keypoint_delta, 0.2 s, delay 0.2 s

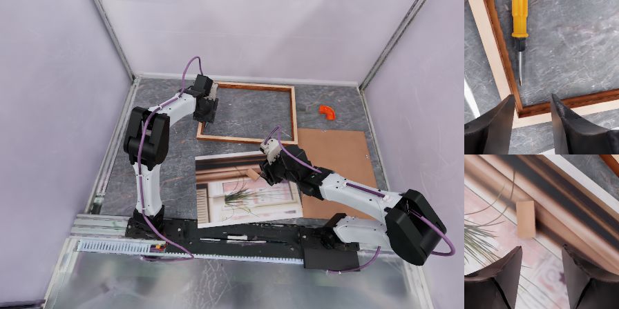R 134 824 383, -54 64 55, 71 0 70, 43. L -97 844 626, 15 87 47, 97 -3 -25, 37. Camera 910, 1 88 48, 100 -1 0

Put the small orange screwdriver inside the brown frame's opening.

R553452496498505487501505497 L508512536507485519517485521
